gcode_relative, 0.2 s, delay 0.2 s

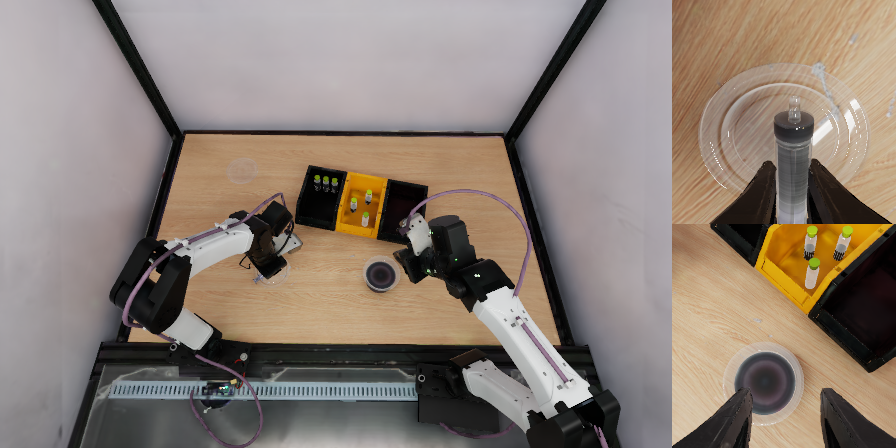R 247 -140 194, 50 45 -74, 65 -76 -1, 37. L 232 192 42, 5 -3 -100, -69 -73 -2, 15. Camera -133 -22 968, 49 5 -87, 11 -99 0

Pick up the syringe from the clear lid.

T1 G91 G1 X0.0 Y0.0 Z0.0 A0.0 B0.0 C0.0 S36.1
T2 G91 G1 X-1.9 Y0.8 Z-4.8 A0.5 B0.8 C0.0 S0.0
